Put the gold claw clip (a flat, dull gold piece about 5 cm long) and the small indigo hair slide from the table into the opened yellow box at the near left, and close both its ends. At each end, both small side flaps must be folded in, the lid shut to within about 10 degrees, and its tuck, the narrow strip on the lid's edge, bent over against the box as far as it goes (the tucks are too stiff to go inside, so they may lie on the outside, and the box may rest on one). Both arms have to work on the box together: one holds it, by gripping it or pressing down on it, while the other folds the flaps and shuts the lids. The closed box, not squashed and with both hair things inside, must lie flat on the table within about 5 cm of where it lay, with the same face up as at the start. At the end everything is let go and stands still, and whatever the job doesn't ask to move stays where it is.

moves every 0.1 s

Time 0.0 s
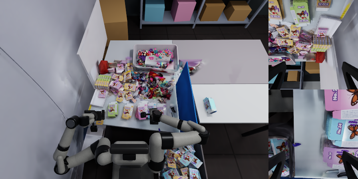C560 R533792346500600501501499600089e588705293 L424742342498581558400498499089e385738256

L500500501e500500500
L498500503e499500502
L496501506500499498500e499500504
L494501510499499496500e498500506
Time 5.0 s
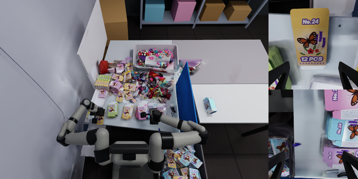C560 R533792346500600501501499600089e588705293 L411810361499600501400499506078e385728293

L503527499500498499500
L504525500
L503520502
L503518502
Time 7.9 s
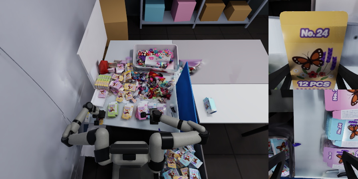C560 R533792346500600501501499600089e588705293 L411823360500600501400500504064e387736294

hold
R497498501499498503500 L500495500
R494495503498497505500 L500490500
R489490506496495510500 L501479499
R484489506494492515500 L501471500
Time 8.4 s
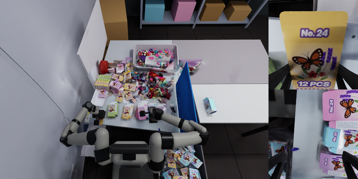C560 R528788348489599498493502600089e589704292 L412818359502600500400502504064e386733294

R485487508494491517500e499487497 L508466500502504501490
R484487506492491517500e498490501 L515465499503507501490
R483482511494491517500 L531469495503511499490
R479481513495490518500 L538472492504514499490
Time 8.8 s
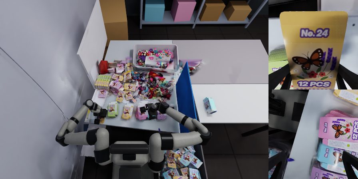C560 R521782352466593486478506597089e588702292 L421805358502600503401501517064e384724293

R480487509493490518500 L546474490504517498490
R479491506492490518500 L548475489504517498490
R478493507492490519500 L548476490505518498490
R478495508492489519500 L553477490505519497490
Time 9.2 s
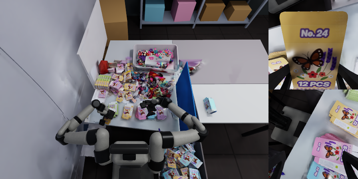C560 R513777356446579471462508592089e587709298 L440795354506599508409502540064e385723295

R479497508492490519500 L552480490505519497490
R477497507493490519500 L553482490505519497490
R477497507493489519500 L554483490505519497490e515502522
R477496508493489519500 L555483489505520497490e518501525
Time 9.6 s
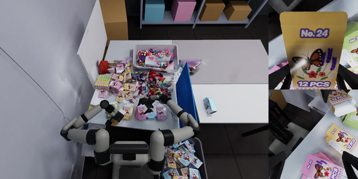C560 R505775360434560455447504585089e583721306 L461789348512599511423502563064e390725302

R476497505494491516500 L551481493506518497490
R476499500495492514500 L547482494506516497490
R476501492497495509500e488509510 L534489494504512499490
R477503488498498505500e494499506 L524492496503509499490
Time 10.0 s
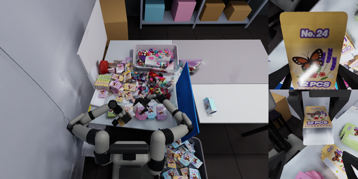C560 R496776358430546446439501579089e578730311 L477784346518597514437500578064e397726310

R479503487 L511495499501504499490
R480500489 L503498499e501491502
R483501489 Le499489501
R489504491
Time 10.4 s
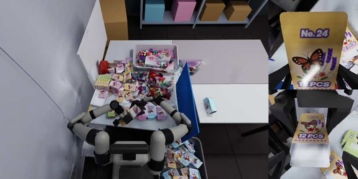C560 R490777354429544446439499579089e577729311 L479783345519597514440500580064e398725312

R496503497 L500500502
R498501498
hold
hold
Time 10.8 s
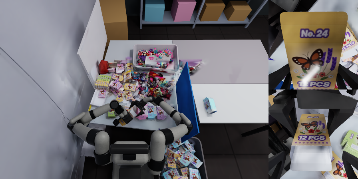C560 R489777354429545446439499579089e577730311 L479783345519597515439500579064e398724312

hold
hold
hold
hold
R499501496501501499460
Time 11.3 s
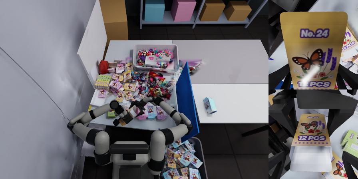C560 R489777354429545446439499579089e577730311 L479783345519597515439500579064e398724312

R498501493502501498460
R500500495502500498462
R501500499501500499481
hold
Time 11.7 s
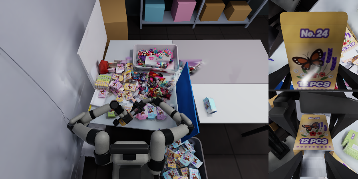C560 R488777352429547447439498579035e578728310 L479783345519597514439500579064e398724312

R500501500
R500502500
R499502499
R497503498
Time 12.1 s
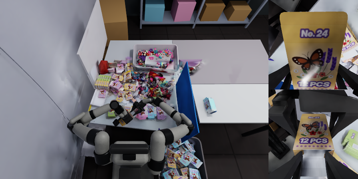C560 R488778352429548447440499580035e578728310 L479783345519597514439500579064e398724312

R496503497
R497502497
R498501498
R508496506
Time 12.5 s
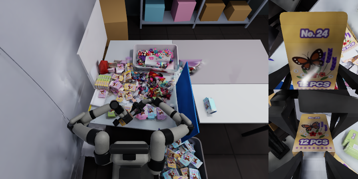C560 R487778351430548447439499580035e578728310 L479783345519597514439500579064e398724312

R516492512
R522493517
R523497518e499493503
R516508512e496499504
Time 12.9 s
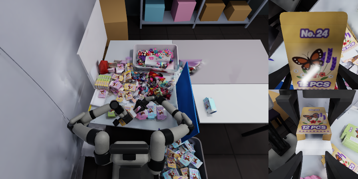C560 R495778357430548448440499580035e578727311 L479783345519597514439500579064e398724312

R508515507
R496514497
R492512492
R491498493
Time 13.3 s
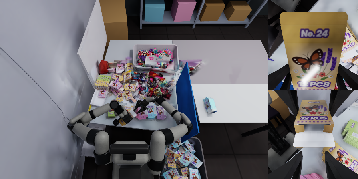C560 R494782356430548447440499580035e577729311 L479783345519597514439500579064e398724312

R491487493
R491481494
R492480496
R490483494e501483500
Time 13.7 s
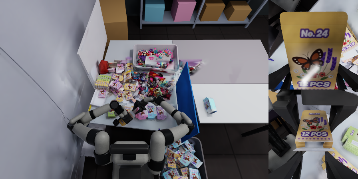C560 R490777353430548447439499579035e578725311 L479783345519597514439500579064e398724312

R489486492501501500500e501483500
R490489493503500498500
R490491494503500497500
R492498494503500496500
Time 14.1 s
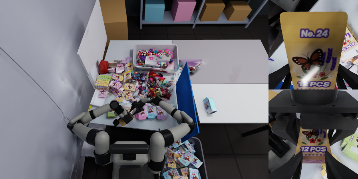C560 R486773350431552449439498579035e578720311 L479783345519597514439500579064e398724312

R494503495503500496500
R496506497502500497500
R496507497502500498500
R497506498502500498500
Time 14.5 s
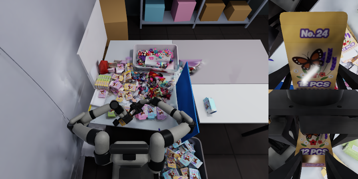C560 R484775349433556451440498580035e578719311 L479783345519597514439500579064e397724312

R498505498501500498500
R499504499
R500504498
R500496498496500504500
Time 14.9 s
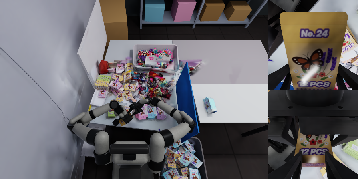C560 R484775349434557451440498580035e578719311 L479783345518597514439500579064e397724312

R501489499492500509500
R515484510493500508500
R531484524497500504500
R523488519
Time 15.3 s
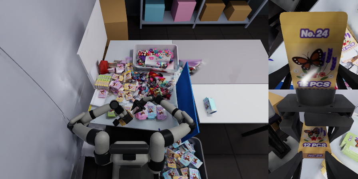C560 R489771352430548447439498579035e579720311 L479783345519597514439500579064e398724312

R509496506
R500499497
R499498497
R499498498
R499498498
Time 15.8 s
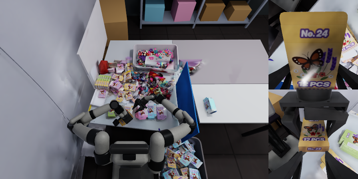C560 R492770355429548448440498580035e579720311 L479783346519597514439500579064e398724312

R499499499
hold
hold
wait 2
R503500505501501497513 L500498502497497498490
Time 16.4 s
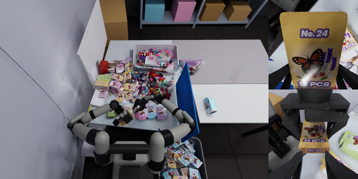C560 R491769354429548448440498580038e579720311 L479783345519597514439501579064e397724312

R507501509502502495513 L499496504493494496490
R514502520505504489508 L499491508486488491490
R522505529508506485500 L497489512482483488490
R526504536510507482500 L496486516477478484490
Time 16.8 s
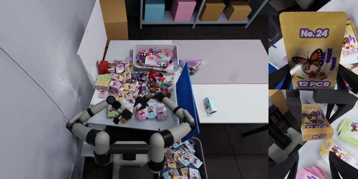C560 R497771361435560454443502582047e578716312 L479779349532595498427526563064e397722311

R527504539510507480500 L496485516472475482490
R528503542511508480500 L496484519471474481490e499487499
R526502541511507481500 L497483519472474481490
R527504541511507481500 L497483517472475481490
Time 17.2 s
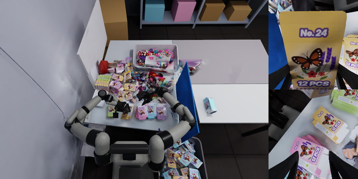C560 R508774376451581469453506588047e576710314 L479772356561576478425564516064e396718311

R526506540511508481500 L496483518471475481490
R526508539511508481500 L496484518471475481490
R526511539511507481500 L496484518472475481490
R526513539510507481500 L494484515472479479490
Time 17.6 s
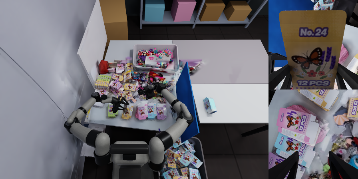C560 R519778391472595485464504593047e571708318 L478764363587545478450578462064e396718310

R525512538510507481500e480495514 L490486513473482478490
R522510535510506483500e480496513 L487490506475488475490
R521507534510505484500 L486493498476493472490
R516504526508504488500 L484498495476496470490
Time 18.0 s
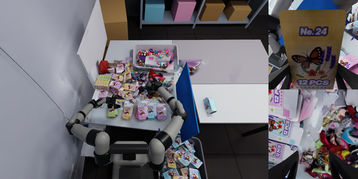C560 R528783404494600497472501596047e564708323 L472756367599501486489570429064e396724309

R511503518505503492500 L484496494478498468490
R506501510503502496500 L483496495479497467490e496548480
R504499506502501498500 L483497493478497467490e493548472
R503498504 L482497492477498467490
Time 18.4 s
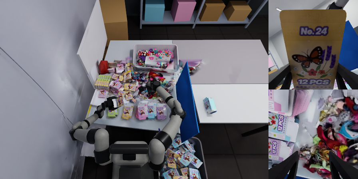C560 R529784406498600499474501596047e562708325 L465751366588452497520543412064e396740302

R503498504 L480499493477498468490
R503498504 L483496495481497471490
R503498504 L486496495484498475490e498523474
R503498504 L489497497488499483490e498518479
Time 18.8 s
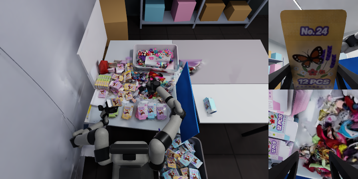C560 R529784407499600499474500596047e562708325 L458748365564424514532510406064e395750293

R502498502 L491501499491498488490
L495504499494498494490
L498501500498499498490
hold
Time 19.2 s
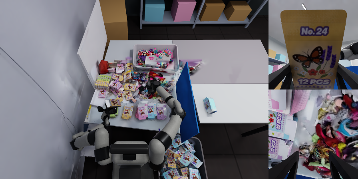C560 R530783407499600500474500597047e562708324 L457749364558421519534502406064e395753290

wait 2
R505501496501495499500
R510501493501491498500
R521502484501482496500
R529502479501475495500
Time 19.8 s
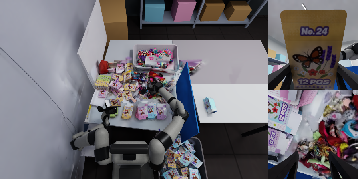C560 R534784403502600502455499589047e566706321 L457749364557421520534501406064e395752290

R535503475501471494500
R538503475502471493500
R536503473502470493500
R535502473501469494500
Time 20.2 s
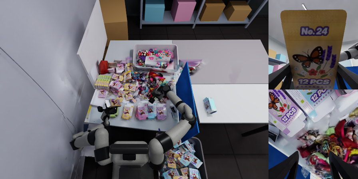C560 R548786393510599508421503561047e574702312 L457749364557421520534501406064e395752290

R536502473501470494500
R536502473502470493500
R534503472501469493500
R534503472501470494500
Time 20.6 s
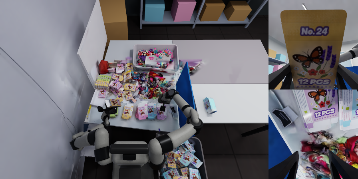C560 R562787383514598517403510520047e580698304 L457749364557421520534501406064e395752290

R533503474501472494500
R532504473500473494500
R523505478499480496500
R516505482499487497500
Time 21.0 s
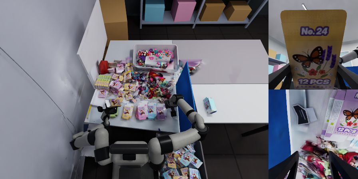C560 R573787375514596524402517489047e584695297 L457749365557421520534501406064e395752290

R507503491499494499500
R500503495
R500502498
R499502497
R499502497
R499502497
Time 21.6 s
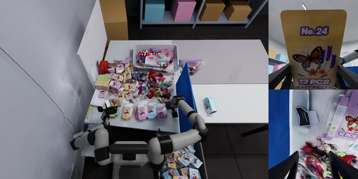C560 R574787373514596524403518484047e585695295 L457749365557421520534501406064e395752290

R499502498
hold
hold
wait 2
R494501495
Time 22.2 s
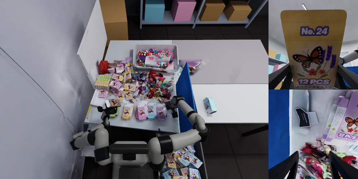C560 R574788373514596524403518484047e585695295 L457749365557421520534501406064e395752290

R487503489499499501500
R474506478496499502500
R468505473496500502500
R459506466495499503500
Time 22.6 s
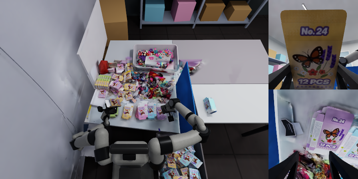C560 R562791363510598517403514481047e585694293 L457749365557421520534501406064e395752290

R458507462495499504500
R467510458494499504500
R476512455493499504500
R489517453493500504500
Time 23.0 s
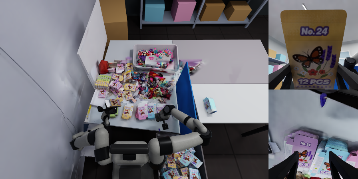C560 R549796344504600508403506477047e586694289 L457749365557421520534501406064e395752290

R495521452493500505500
R501525462494500503500
R501526473496499502500
R499520489
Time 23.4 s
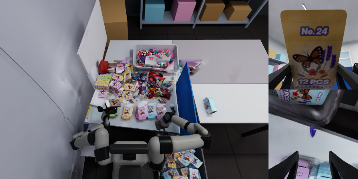C560 R549805331500600500403501477047e587695286 L457749365557421520534501406064e395752290

R499515495
R499508501
R501503501
hold
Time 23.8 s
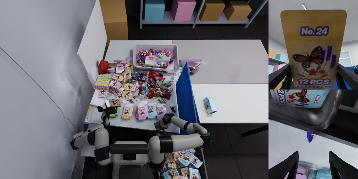C560 R548808329499600500403499476047e587697287 L457749365557421520534501406064e395752290

hold
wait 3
R503503500500501500482
R506506499500501500482
R507515498500501500491
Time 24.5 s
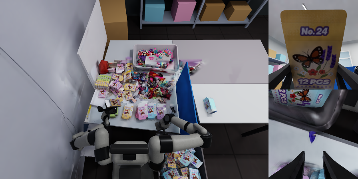C560 R550810330499600501403500477028e587698288 L457749365557421520534501406064e395752290

R506521496
R503526496
R499527497
R498522498
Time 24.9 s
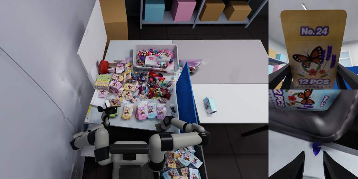C560 R551820329500600500403500477028e587703291 L457749365557421520534501406064e395752290

R497517498
R499511499
R499507500
R499504500
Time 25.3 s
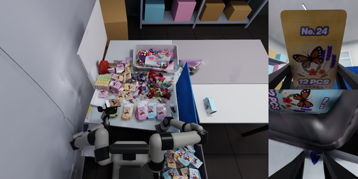C560 R551823329499600500403499477028e587706292 L457749365557421520534501406064e395752290

R499506501
R499507501
R500507501
R500507501
R500507501
R499507501
R499507501
R499507501
R499507501
R499507501
R499507501
R499507501
R500507501
R499507501
R500507501
R500507501
R500502501
R499498501
R500488501
R499478500
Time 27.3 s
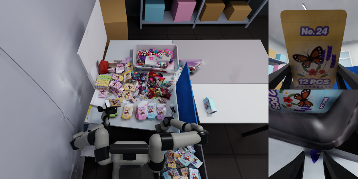C560 R551823329499600500403499477028e587705292 L457749365557421520534501406064e395752290

R500472501
R501472500
R501478499
R501484499
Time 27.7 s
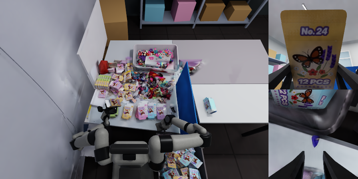C560 R551812330499600501403499477028e587699288 L457749365557421520534501406064e395752290

R500492498
R499497498
R499499498
R499499498
R499499498
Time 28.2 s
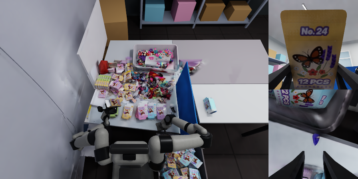C560 R551811330499600501403499477028e587698287 L457749365557421520534501406064e395752290

R499499498
R499499499
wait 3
R499504500
R498508499
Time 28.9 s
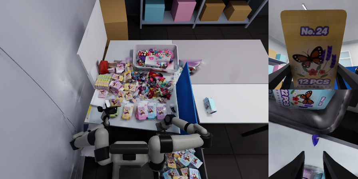C560 R551811329499600500403499477028e587698287 L457749365557421520534501406064e395752290

R498519499
R498528499
R501529498
R500525498
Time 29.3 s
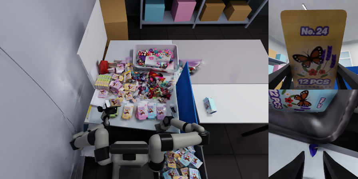C560 R550820329500600500402499478028e587703291 L457749365557421520534501406064e395752290

R500517500
R499511501
R499507502
R500507502
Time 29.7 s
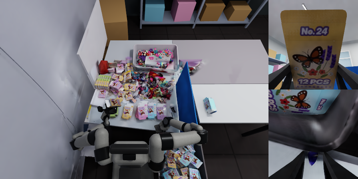C560 R550823328500600499403499478028e587706292 L457749365557421520534501406064e395752290

R501506502
R501506502
R501506502
R501506502
R501506502
R501506502
R501506502
R501506502
R501506502
R501506502
R501506502
R501506502
R501506502
R501506502
R501506502
R500503503501500500494
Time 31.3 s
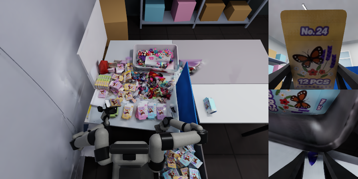C560 R550823328499600499403499478028e587706293 L457749365557421520534501406064e395752290

R500500505501500500494
R500500504501499500488
R498501503500499501488
R499501503500500501490
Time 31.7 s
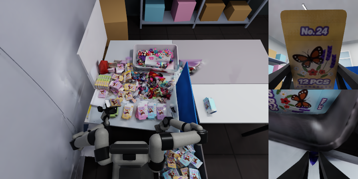C560 R550823329500600499403499478015e587706293 L457749365557421520534501406064e395752290

R499501503501500501492
R499501503501500500495
R499501502501500500495
R499501502501500500504
